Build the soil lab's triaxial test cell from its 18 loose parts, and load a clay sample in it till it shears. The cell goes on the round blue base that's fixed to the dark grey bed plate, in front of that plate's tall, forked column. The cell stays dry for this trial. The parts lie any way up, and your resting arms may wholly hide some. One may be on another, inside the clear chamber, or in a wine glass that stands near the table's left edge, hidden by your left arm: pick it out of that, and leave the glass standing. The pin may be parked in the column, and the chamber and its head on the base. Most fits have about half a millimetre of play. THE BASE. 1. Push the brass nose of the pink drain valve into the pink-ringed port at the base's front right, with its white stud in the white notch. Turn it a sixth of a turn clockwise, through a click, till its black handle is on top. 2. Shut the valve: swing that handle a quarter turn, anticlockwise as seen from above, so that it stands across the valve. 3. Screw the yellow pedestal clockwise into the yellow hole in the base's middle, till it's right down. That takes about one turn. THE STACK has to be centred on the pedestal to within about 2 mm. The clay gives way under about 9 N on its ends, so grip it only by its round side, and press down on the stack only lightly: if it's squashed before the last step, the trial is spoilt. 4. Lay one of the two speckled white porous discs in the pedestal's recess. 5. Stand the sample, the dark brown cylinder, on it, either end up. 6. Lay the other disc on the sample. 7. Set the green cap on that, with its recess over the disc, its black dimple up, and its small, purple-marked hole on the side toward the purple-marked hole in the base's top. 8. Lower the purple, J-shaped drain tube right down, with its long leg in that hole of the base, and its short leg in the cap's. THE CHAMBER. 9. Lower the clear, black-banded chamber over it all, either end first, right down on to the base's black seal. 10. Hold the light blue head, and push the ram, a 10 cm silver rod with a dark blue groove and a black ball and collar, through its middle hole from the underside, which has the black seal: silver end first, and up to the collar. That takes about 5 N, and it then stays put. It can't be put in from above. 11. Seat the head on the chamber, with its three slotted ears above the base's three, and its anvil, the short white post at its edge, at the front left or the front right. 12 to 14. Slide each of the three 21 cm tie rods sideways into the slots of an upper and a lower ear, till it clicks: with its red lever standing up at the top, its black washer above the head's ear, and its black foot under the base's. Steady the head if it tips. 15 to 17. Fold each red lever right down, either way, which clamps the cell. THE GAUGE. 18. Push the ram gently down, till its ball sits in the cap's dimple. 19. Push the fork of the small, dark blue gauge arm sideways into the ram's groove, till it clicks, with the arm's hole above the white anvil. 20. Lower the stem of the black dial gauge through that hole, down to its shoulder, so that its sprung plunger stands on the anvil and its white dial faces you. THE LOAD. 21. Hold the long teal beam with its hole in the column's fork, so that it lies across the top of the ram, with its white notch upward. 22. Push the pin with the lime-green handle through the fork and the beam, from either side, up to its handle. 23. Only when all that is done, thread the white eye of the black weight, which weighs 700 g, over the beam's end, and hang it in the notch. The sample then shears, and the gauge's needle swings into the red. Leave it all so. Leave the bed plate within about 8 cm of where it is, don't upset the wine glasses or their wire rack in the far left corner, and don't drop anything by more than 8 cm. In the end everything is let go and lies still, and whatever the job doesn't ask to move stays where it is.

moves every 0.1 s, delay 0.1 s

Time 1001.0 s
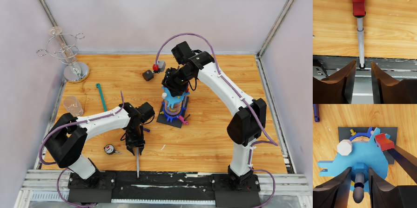C559 R515694378450585516531500595026 L475730323503599486600498508020

R500505500 L497500497
R500505500 L498500498
R500505500 L499500499
R500505500
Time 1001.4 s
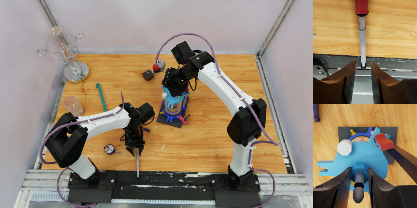C559 R515694378450585516531500595026 L475730322502599485600500508020

R500505500
R500505500
R500505500
R500505500 L504509503502500498511
R500505500 L509518506504500496511
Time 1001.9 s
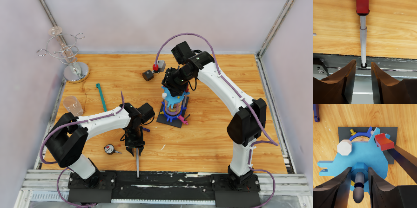C559 R515694378450585516531500595026 L474731322501599484600500508023

R500505500 L508525504504500497509
R500505500 L507527504503500497500
R500505500 L504522502502500498500
R500505500 L501517500501500500500
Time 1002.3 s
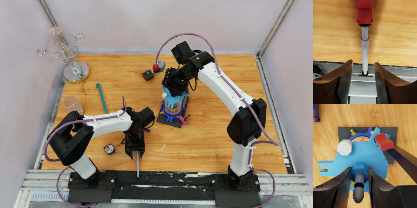C559 R515694378450585516531500595026 L474738320500599484600501507031

R500505500 L502510501
R500505500 L503505503
R500505500 L504502505502499498500
R500505500 L504501505502499498500
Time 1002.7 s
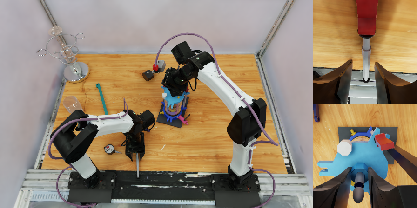C559 R515694378450585516531500595026 L474740320499599483600502507031

R500505500 L503501505
R500505500 L503501504
R500505500 L502501504
R500505500 L502501502
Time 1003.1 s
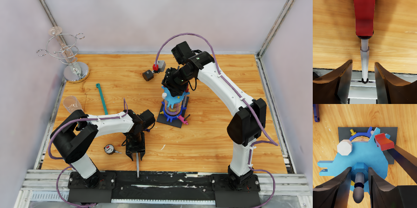C559 R515694378450585516531500595026 L474741320500599484600501508031

R500505500 L501500502
R500505500
R500505500
R500505500 L499500500500500500469
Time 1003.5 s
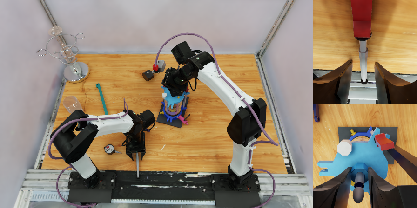C559 R515694378450585516531500595026 L474741320501599484600501508031

R500505500 L499499500500500500469
R500505500 L499500500500500500478
R500505500 L500499500500500500492
R500505500 L500499500500500500491
